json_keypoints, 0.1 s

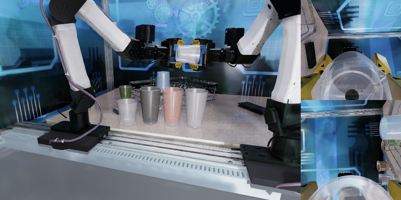R 372 -31 264, 44 90 -1, -2 0 -100, 78. L 333 15 269, 73 -68 -5, 1 -6 100, 71. Camera -508 -101 294, 92 28 -27, 29 -96 0
{"right": {"points": [318.9, -138.4, 265.2, 372.4, -30.5, 313.4, 370.9, -30.7, 215.0]}, "left": {"points": [245.2, 96.1, 274.2, 333.5, 11.9, 314.0, 332.8, 17.3, 223.4]}}

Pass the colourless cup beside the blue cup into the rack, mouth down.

{"right": {"points": [319.0, -138.4, 265.3, 372.5, -30.5, 320.9, 370.9, -30.7, 207.9]}, "left": {"points": [245.2, 96.1, 274.3, 333.3, 13.0, 293.9, 333.0, 16.1, 243.8]}}
